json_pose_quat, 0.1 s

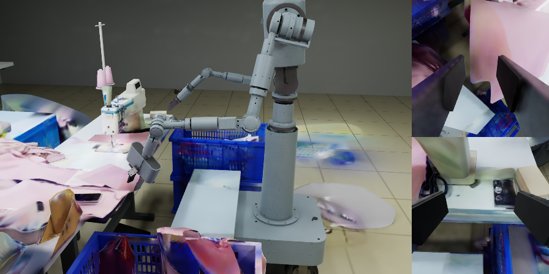R 629 -405 437, 72 1 -69, 2 -100 0, 88. L 597 512 354, 42 -27 -87, 73 -47 50, 39. Base. Head 0 47. Camera 124 1910 1088, 11 -93 -34, -99 -12 0
{"right": {"position": [0.629, -0.405, 0.437], "rotation": [0.001, -0.920, -0.008, -0.392], "gripper": 0.088}, "left": {"position": [0.597, 0.512, 0.354], "rotation": [0.227, 0.849, 0.461, 0.124], "gripper": 0.039}, "base": [0.000, 0.000, 0.000], "head": [0.000, 0.816]}

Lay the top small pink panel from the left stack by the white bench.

{"right": {"position": [0.629, -0.406, 0.436], "gripper": 0.087}, "left": {"position": [0.596, 0.512, 0.349], "gripper": 0.040}}
